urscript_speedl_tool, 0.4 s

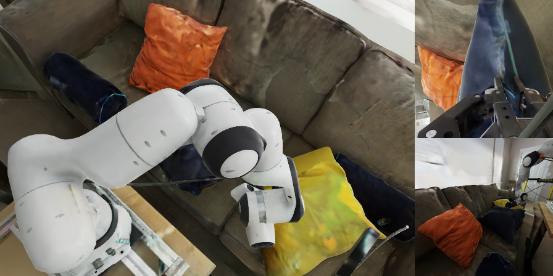R 156 1014 418, -2 34 94, 7 94 -33, 17. Camera 1316, 0 89 45, 100 0 0

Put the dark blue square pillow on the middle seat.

speedl(in_tool([0.003, 0.006, 0.004, 0.00, -0.02, 0.01]), a=5)
rq_move(255)
